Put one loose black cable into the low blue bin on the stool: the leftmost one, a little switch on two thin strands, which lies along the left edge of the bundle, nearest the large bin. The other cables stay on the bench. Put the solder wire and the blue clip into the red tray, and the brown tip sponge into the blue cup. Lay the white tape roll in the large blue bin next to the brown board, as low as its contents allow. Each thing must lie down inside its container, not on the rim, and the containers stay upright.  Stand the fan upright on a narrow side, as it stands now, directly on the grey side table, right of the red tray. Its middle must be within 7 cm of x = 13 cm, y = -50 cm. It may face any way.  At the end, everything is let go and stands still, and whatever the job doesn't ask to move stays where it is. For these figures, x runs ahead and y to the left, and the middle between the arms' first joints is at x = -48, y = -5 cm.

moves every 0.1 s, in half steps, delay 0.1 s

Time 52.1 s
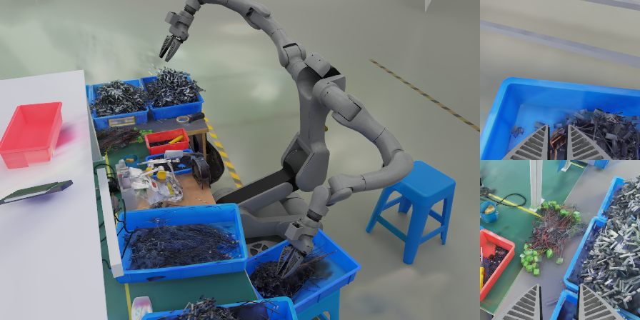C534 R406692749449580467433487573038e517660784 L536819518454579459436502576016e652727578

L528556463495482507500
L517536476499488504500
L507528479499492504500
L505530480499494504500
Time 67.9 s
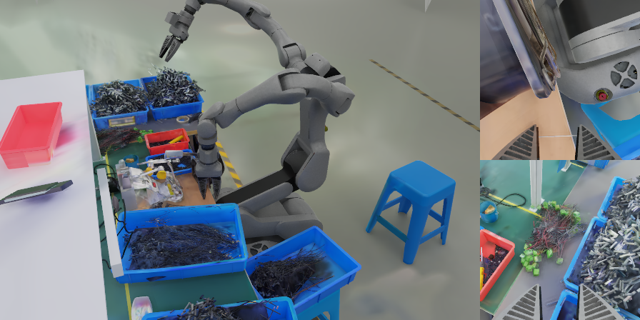C534 R406692749449580467433487573038e517660784 L468779590501600500600499504040e540645589

L507478498507470509500
L505484493508464513496
L505490493508464513500
L507494492510462512500
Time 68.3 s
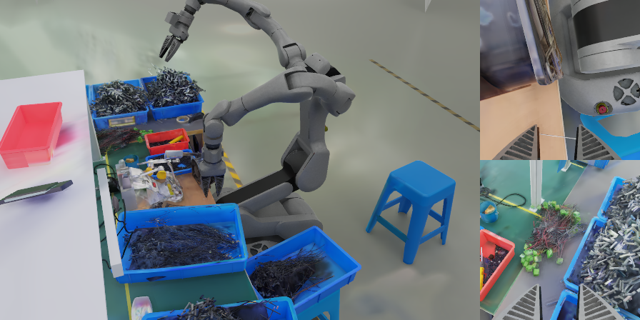C534 R406692749449580467433487573038e517660784 L469777591493600506597506525035e546642584

L507494492510462512500e546498448
L509496493510462512500e549502447
L510496495510460512500
L509496493509462512494
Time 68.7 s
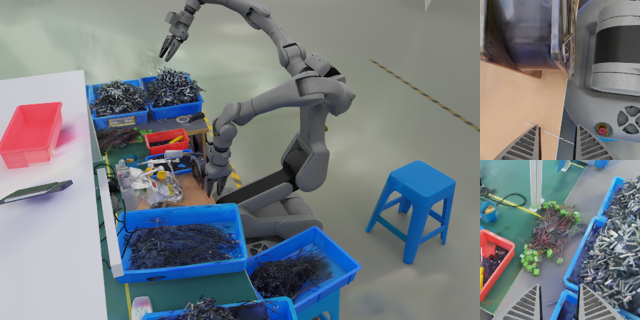C534 R406692749449580467433487573038e517660784 L471777591482598510586510551035e554642575

L506494494508464513494
L508494494510462514494
L508494496510462512500e552522450
L508494494510462512500
